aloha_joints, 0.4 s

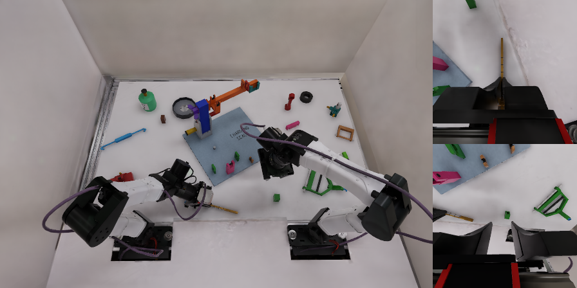R joints 43 77 63 -63 10 33, 179 -151 126, 26 2 -97, 15 -99 2, 46. L joints -36 76 19 -2 53 55, 110 76 20, -23 -83 -51, -96 28 -2, 6. Camera -169 41 950, 50 1 -87, -1 -100 -1
[-0.633, 1.325, 0.332, -0.043, 0.930, 0.964, 0.06, 0.746, 1.343, 1.093, -1.108, 0.168, 0.582, 0.48]

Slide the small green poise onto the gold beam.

[-0.633, 1.325, 0.332, -0.043, 0.930, 0.964, 0.00, 0.631, 1.350, 0.985, -1.179, 0.004, 0.712, 0.49]
